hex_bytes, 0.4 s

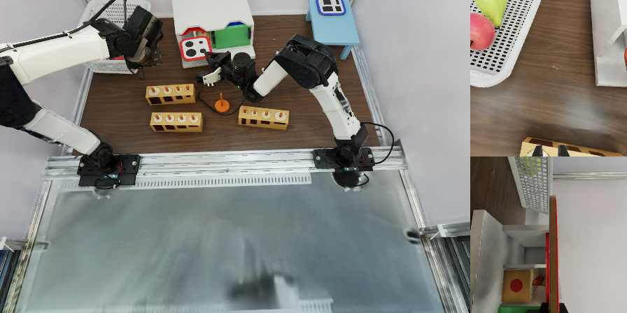R -103 645 683, -73 0 68, 0 -100 0, 5. L -295 574 600, -18 74 64, 97 2 25, 9. Camera 746, 0 92 39, 100 0 0

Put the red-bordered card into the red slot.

7C07F88798017E37EDFFF800800800800800800E6C
